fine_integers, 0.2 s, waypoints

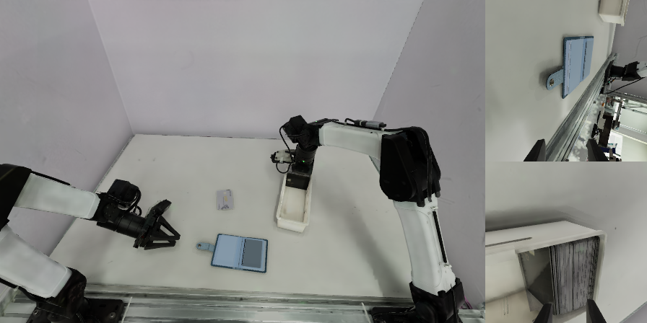R 466 -192 84, 41 -12 -90, 87 -24 43, 25. L 179 211 65, -6 -88 -47, -3 -47 88, 33. Camera -183 19 664, 76 0 -65, 2 -100 2
46595,-19156,8440,21964,16785,3684,2489,17859,21124,6533,20625,-605,-418,3345

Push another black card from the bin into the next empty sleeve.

46609,-18839,7275,21979,16681,3709,2434,17852,21105,6501,20624,-548,-465,3370
